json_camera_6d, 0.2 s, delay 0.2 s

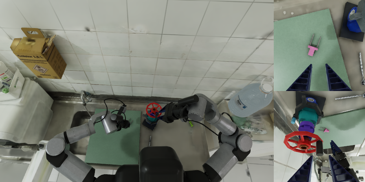R 139 149 920, -45 30 84, -29 84 -45, 35. L -80 234 1068, 29 19 94, 92 20 -33, 30. Camera 1170, -1 -48 -88
{"right": {"position": [0.139, 0.149, 0.920], "rotation": [0.841, 0.453, 0.294, -0.294, 0.841, -0.454], "gripper": 0.035}, "left": {"position": [-0.080, 0.234, 1.068], "rotation": [0.248, -0.961, 0.121, 0.924, 0.197, -0.329], "gripper": 0.030}}

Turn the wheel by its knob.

{"right": {"position": [0.139, 0.149, 0.920], "rotation": [0.842, 0.453, 0.294, -0.294, 0.841, -0.454], "gripper": 0.035}, "left": {"position": [-0.088, 0.248, 1.086], "rotation": [0.369, -0.929, 0.035, 0.879, 0.336, -0.338], "gripper": 0.030}}
